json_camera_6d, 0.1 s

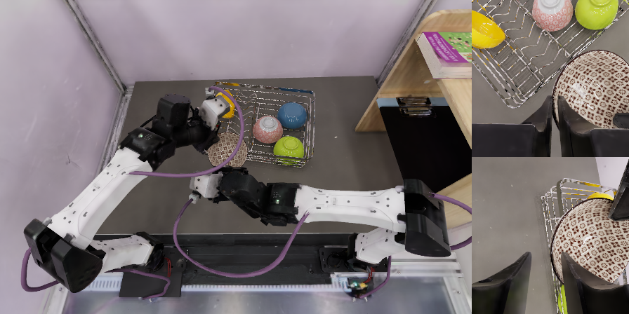R -34 48 728, -59 -32 74, 23 -95 -23, 35. L -56 -60 735, 62 -22 75, 64 70 -32, 5. Camera 854, -4 -49 -87
{"right": {"position": [-0.034, 0.048, 0.728], "rotation": [-0.776, -0.037, -0.629, 0.231, -0.946, -0.229], "gripper": 0.035}, "left": {"position": [-0.056, -0.060, 0.735], "rotation": [0.460, -0.675, -0.577, 0.635, 0.704, -0.318], "gripper": 0.005}}

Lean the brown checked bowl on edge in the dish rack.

{"right": {"position": [-0.038, 0.040, 0.730], "rotation": [-0.756, -0.050, -0.653, 0.253, -0.942, -0.221], "gripper": 0.035}, "left": {"position": [-0.056, -0.060, 0.735], "rotation": [0.460, -0.675, -0.577, 0.635, 0.704, -0.318], "gripper": 0.000}}
